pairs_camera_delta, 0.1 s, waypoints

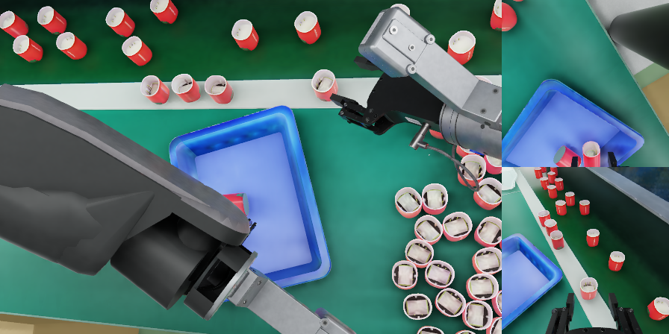R 118 -95 656, -55 -31 78, 55 -83 6, 44. L -27 94 671, 6 10 99, -59 81 -5, 39. Camera 707, -26 -24 -93

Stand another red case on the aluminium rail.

R: position x=+0 y=+0 z=+0 rotation rx=+0.1 ry=+0.1 rz=-0.2 grip=+1 | L: position x=+0 y=+0 z=+16 rotation rx=-0.2 ry=-0.4 rz=-0.2 grip=-1
